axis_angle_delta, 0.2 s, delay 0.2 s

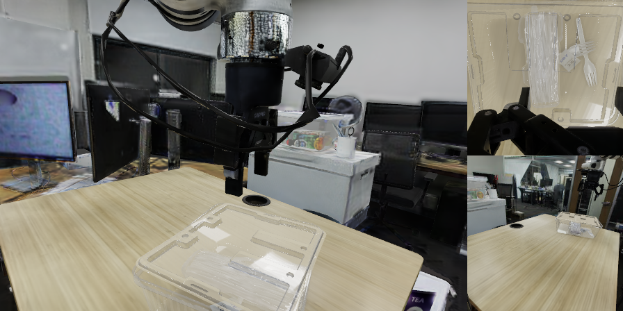R 451 -399 215, 4 1 -100, -99 -17 -4, 88. Camera 148 -594 343, 78 58 -23, 60 -80 5

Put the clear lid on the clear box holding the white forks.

position: -0.5 -0.3 -0.4; rotation: -0.14 0.91 -0.40 2.5
